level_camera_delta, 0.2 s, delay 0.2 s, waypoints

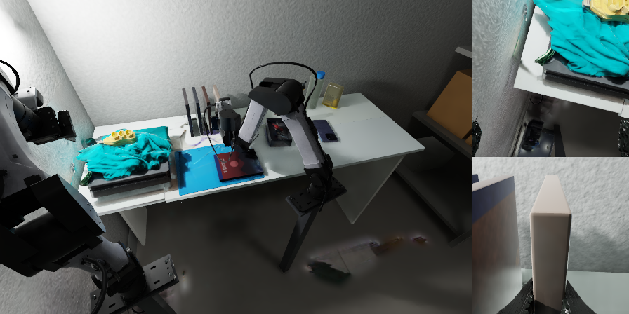R -68 556 820, -24 1 97, 97 -1 24, 14. L -434 355 392, -23 88 42, 88 1 48, 94. Camera 669, 0 72 70, 100 0 0

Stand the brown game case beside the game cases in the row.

R498495500502498502486 L500500500
